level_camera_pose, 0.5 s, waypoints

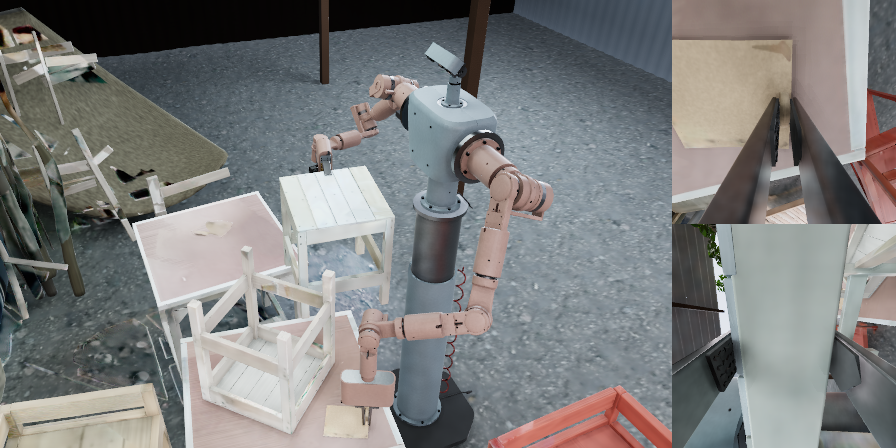R -28 1038 1776, 10 1 -99, 0 100 1, 63. L 90 1450 1107, 1 100 0, 100 -1 -8, 8. Camera 1471, 0 56 83, 100 0 0
R493759694510501401500600501063 L522862527501600500600499492008

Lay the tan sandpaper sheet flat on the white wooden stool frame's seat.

R493760694510502401500600502021 L522811527497600505595504469000
